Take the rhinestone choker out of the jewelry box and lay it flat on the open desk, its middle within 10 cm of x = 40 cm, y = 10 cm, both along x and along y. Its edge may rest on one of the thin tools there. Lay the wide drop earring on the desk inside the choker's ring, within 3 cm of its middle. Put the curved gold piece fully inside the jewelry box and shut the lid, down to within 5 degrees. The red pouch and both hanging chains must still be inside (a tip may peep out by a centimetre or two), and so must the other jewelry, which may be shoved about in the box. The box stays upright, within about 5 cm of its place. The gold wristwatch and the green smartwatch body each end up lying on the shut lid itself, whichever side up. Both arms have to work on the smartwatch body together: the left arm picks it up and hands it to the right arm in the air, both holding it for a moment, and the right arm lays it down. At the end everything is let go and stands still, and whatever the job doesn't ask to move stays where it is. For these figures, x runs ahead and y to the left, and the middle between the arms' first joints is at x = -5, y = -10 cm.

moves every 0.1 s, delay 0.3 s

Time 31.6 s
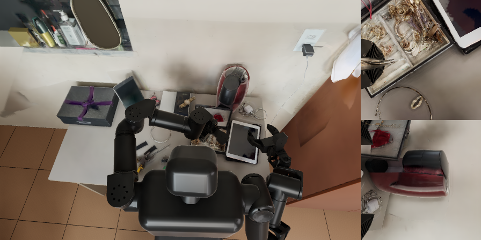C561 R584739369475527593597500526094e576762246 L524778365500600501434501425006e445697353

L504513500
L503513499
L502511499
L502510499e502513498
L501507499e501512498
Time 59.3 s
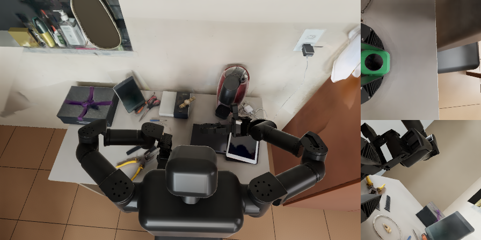C561 R514749369400500494496571571046e621708312 L471793326496596474401500515040e394708333

L501483502
L501480502
L501479502
L501480502
L500488503
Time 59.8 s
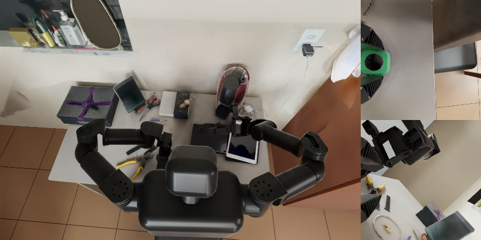C561 R514749369400500494496571571046e621708312 L470788326496596473401500515040e393706332

L500495502
L500498501
L501498501
L501498501
L500498501
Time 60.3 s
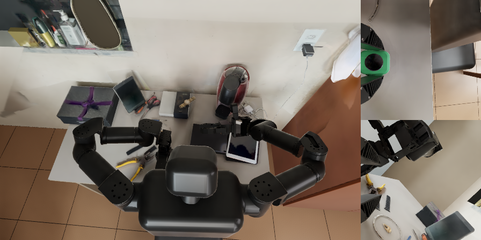C561 R514749369400500494496571571046e621708312 L470783326496596474401500514040e392704332

L500499501
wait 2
R500500500500500500515 L498496504499498497490
R500500500500500500515 L495491508497497493490
R500500500500500500511 L490486516495494489490
L488483520494492487490
L486482523494490486490
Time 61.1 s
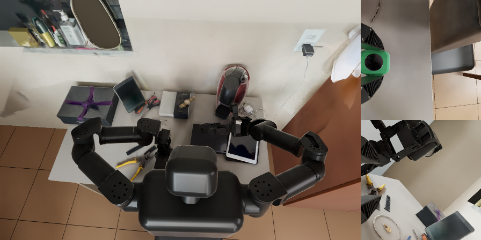C561 R514749369400500494496571571056e621708312 L470781327501596471401505513040e389703329

L486481523494491486490
L485481523494491486490
L485482523494491486490
L485483523493491486490
L486483522493491486490
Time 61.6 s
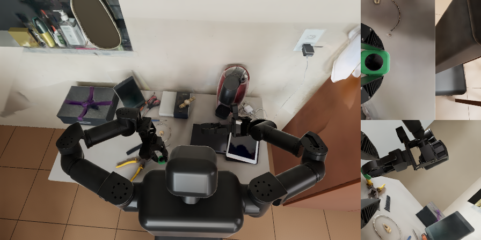C561 R514749369400500494496571571059e621708312 L464771337530588462405532497040e381702320

L490485520493491486490
L494487518492491485490
L501490515492491486490
L506492513493491486490e503515502
L511494511492492486490e505518502
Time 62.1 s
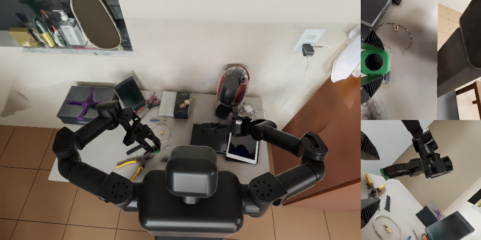C561 R514749369400500494496571571059e621708312 L458760347559570459419555479040e379704317

L514495511492492485490
L515495510492492485490
L514495510492492486490
L515496509493492486490
L515495509493492486490
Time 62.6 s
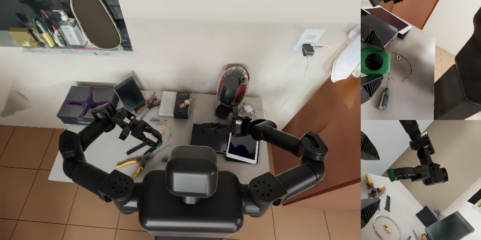C561 R514749369400500494496571571059e621708312 L464755354581546462441570460040e382710318

L514495509492493485490
L515495510492493485490e509525500
L518497510492492486490e509526497
L520496510492492485490
L527497508493493487490
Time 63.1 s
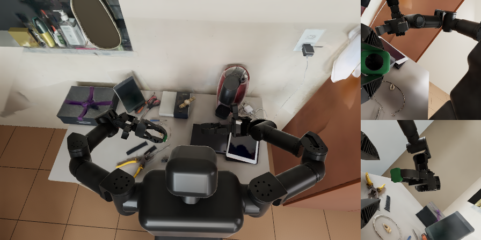C561 R514749369400500494496571571059e621708312 L472751359594518470468577444040e386719320

L533499508494494489490
L530499506495496491490
L528501504496497493490e514522499
L526502504497497495490e513521497
L524500502498498495490
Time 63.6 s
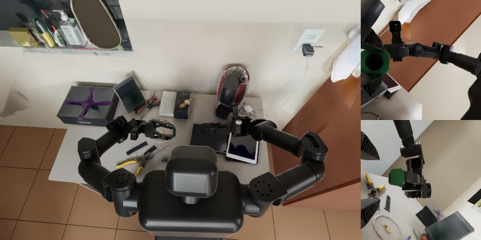C561 R514749369400500494496571571059e621708312 L486748365598493482493574433040e391729320

L519500502498498496490
L515501502498499497490
L512501501
L510501501499499498490
L508502501
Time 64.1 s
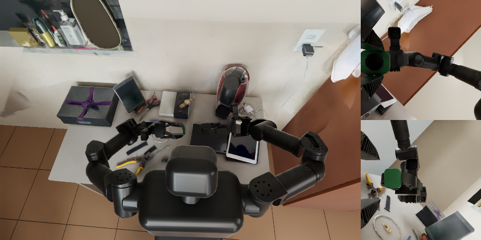C561 R514749369400500494496571571059e621708312 L496748367598485486501572431040e397736321

L507503500
L507501501499499499490
L507501501
L507502499
L506501499499500499490e505507497
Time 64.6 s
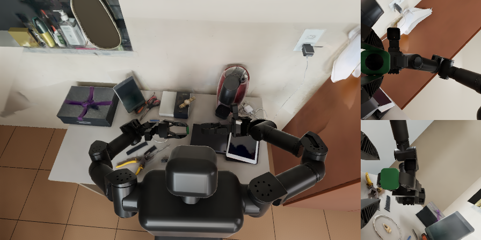C561 R514749369400500494496571571059e621708312 L500748368598483487504572430040e399738321

L504501499e503507497
L502501499
hold
hold
hold
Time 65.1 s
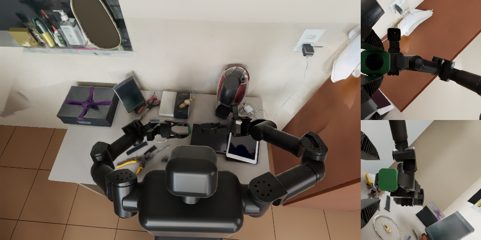C561 R514749369400500494496571571059e621708312 L502748368598482488504571430040e401740321

R491500501
R482499501
R479499500
R481499499
R484500498
R491499498
R493500499
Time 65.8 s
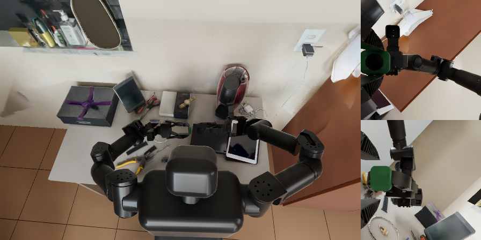C561 R507749369400500494496571571059e619709315 L502748368598482488504571429040e401740321

R492500500
R492500499
R493499499
R495499499
R495500499
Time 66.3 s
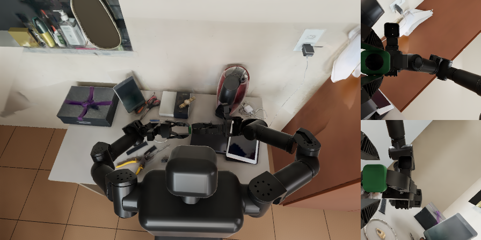C561 R503749369400500494496570571059e617710317 L502748368598482488504571429040e401740321

R494500499
R494500499
R495499499
R498500499
hold
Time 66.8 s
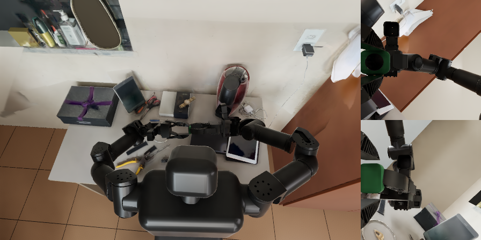C561 R500749369400500494496570571059e617710318 L502748368598482488504571429040e401740321

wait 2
R500500500499500500492
R500500500499500500492
R500500500500499500484
R500500500500499500484
R500500500500500500484
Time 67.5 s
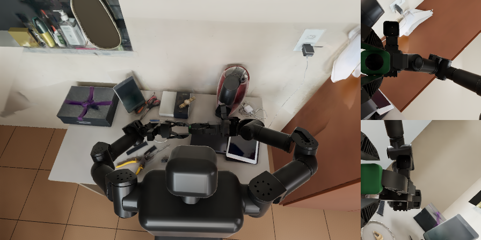C561 R499749369400500494496571570054e616710319 L502748368598482488504571429040e401740321

R500500500500500500484
R500500500500500500492
R500500500500500500492
R500500500500500500492
hold
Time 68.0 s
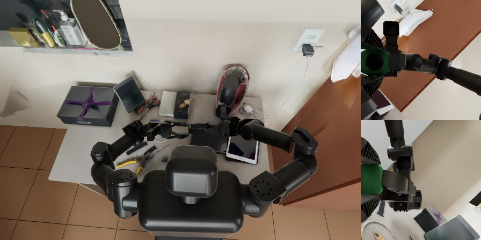C561 R499749368400500493495571570046e616710319 L502748368598482488504571429040e401740321

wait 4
L500500500500500500530
L500500500500500500530
L500500500500500500524
L500500500500500500510
hold
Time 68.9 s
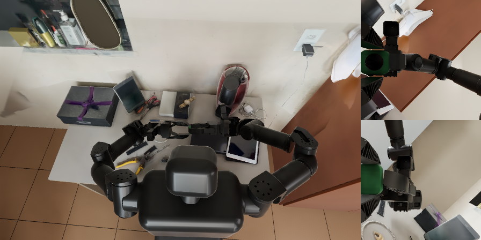C561 R499749368400500493495571570046e616710319 L502748368598482488504571429060e401740321

hold
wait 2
R512500501 L488502501
R524500502 L477504503
R529504504500501492490 L473506513496496505500
R526507502500502485490 L474503520492492508500
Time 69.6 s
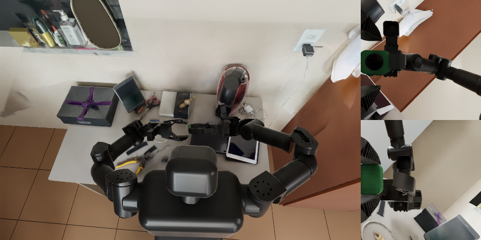C561 R501748368400499493494571570046e617709318 L501748368597481487505571429069e399739320

R520504501500502483490 L479497522491491509500
R515506500500501482490 L485496521490491510500
R513505500500501482490 L487494522490491511500
R513505501500501482490 L487493522490490510500
R513504501500501482490e501491499 L489494520490490510500e481480486
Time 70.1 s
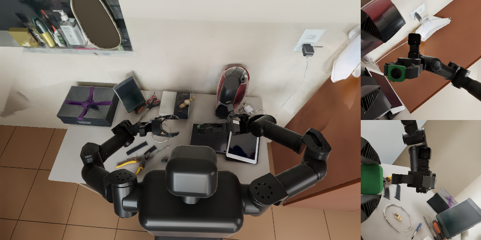C561 R513753369403524496514571569046e622703313 L490749378600493503506560421069e390732316

R513504501500501482490e500493501 L491496519489491510500e484482487
R513504501500501483490 L494497518489491510500
R512504501500501482490 L496499517490490510500
R512504500500501482490 L500499515491490510500
R512504501501501482490 L503502513490491510500
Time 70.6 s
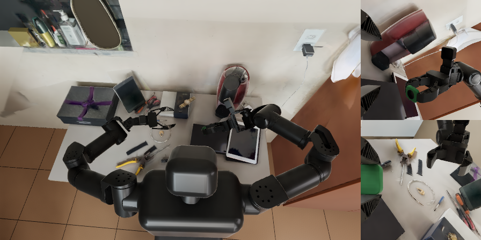C561 R521757370417556498540562568046e622696313 L484749389597515520512543411069e381721311

R513506501500501482490 L505501513490491510500
R514506501500501482490 L504502514490490510500
R514506502500501482490 L504501514491490510500
R514507502499501481490 L506501513490491510500
R514507501499501481490 L507500513490491510500
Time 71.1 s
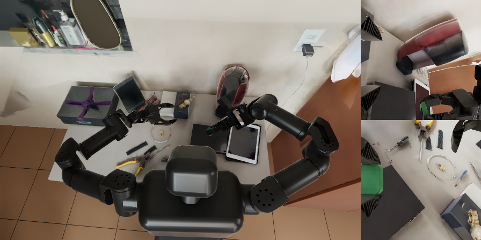C561 R528761370441580500560545566046e618690319 L485752397587538533523528407069e379714312

R515507501500501482490e483491517 L506500515491491510500
R515507501500502482490e482490517 L505501515491491510500
R514507501499502481490 L504501516490490510500
R515509501499501481490 L504501517490490510500e526499531
R516511502499501482490 L505501518491490510500e531499532
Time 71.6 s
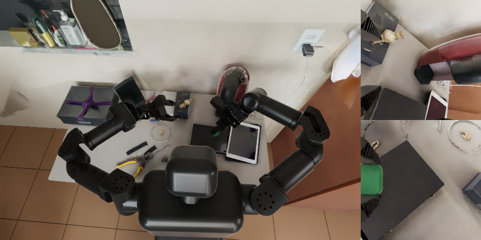C561 R536765370471596500574522564046e609683328 L487756403571560537536514408069e385711322

R512522501500501486490 L507504520491490509500
R508532502500501491490 L508507523491491509500
R505526498499501495490 L505504518494494506500
R502518498 L505505518495495505500
R500514500 L505510521494494505500
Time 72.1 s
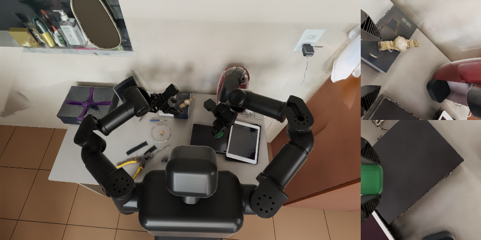C561 R542774371498600500578501563046e600679335 L490760412552578534550504414069e400710337

R500513499 L507509519495495505500
R499510499 L503507516496496505500
R499507499 L502504511498497503500
R499506499 L501503510499497502500
R499505500 L501504509498498502500
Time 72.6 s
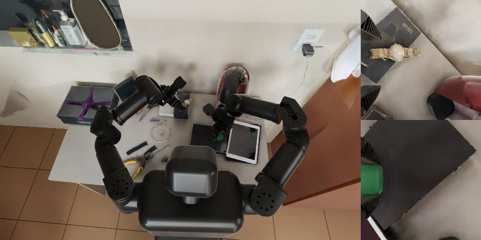C561 R543781371500600500578500562046e599683337 L493764420543585530557501418069e414707346

R499504500 L502503508
R499503500 L500502507499498502500
R499503500 L500502507
R500504500 L501501506499499501500e507490503
R499504500 L500502507499499502500e507489503
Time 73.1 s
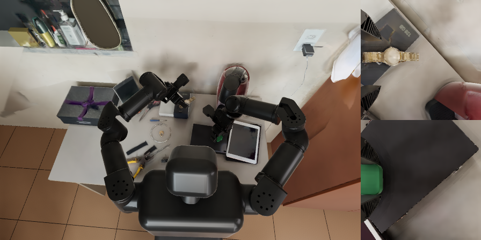C561 R542783371500600500578500562046e598685337 L495767424539587529560500420069e421705348

R499503500 L499501507
L500500504
L498499502
L499498502
L499498502
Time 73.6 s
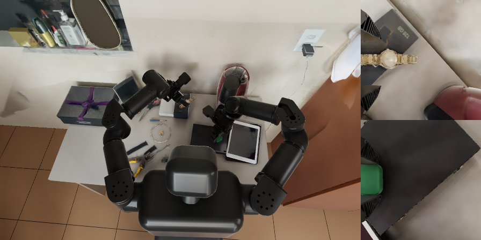C561 R542784371500600500578500562046e598685337 L496768426538588528560499420069e424703350

hold
hold
hold
R500500500500500500515 L501505502500499500492
R500500500500500500515 L503509503500499500492
R500489500500500500512 L504512503500499500490
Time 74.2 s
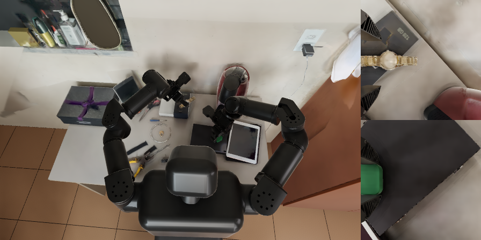C561 R542784371500600500578500562046e598685337 L495767426537588528561500420069e425703350

R500479500500500500505 L504513503499499500493
R506470500501499500500 L504513503
R511467499502499501500 L504512502
R509476500 L502509501
R516482497503500502500 L502509501
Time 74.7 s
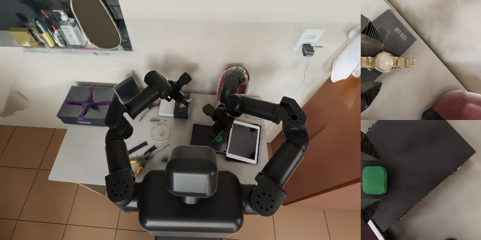C561 R543777370500600499578500563059e600682335 L497771429537588529562500421058e427704350

R526482494505500504500 L503509501
R526482495505500504500 L503509500
R525482494505500504500 L503509501
R528482494505500504500 L502509501
R527484494505500504500 L502508500
